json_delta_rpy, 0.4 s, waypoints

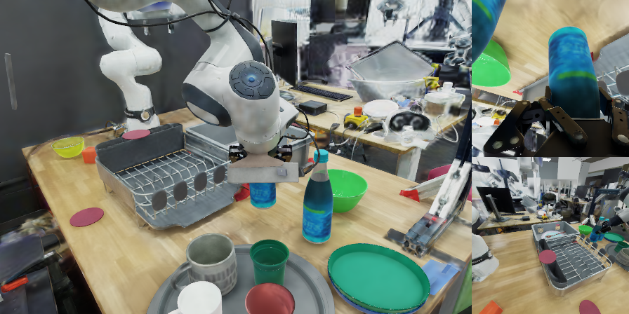R 679 20 157, 43 48 -77, -75 66 0, 65. Camera 236 -520 515, 51 75 -42, 81 -58 -6

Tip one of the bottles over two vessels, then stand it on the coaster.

{"arm": {"position": {"x": 2.9, "y": -0.8, "z": -0.8}, "rotation": {"roll": -0.1, "pitch": -0.3, "yaw": 0.1}, "grip": 0.28}}
